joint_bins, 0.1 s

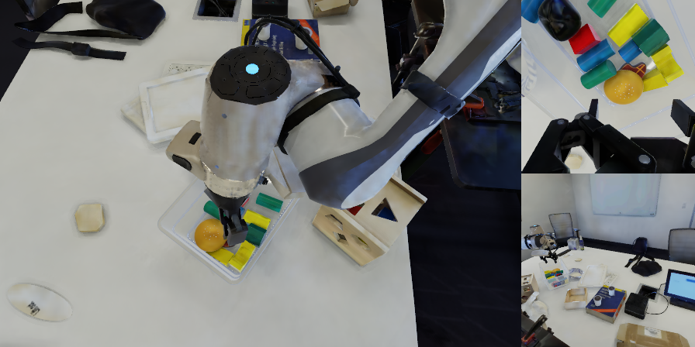R joints 35 58 -5 -86 3 155 5, 645 370 127, 19 6 -98, -39 92 -2, 83. Camera 557 542 647, 4 -45 -89, -100 -7 -1

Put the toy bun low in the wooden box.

128 131 128 132 128 127 128 235
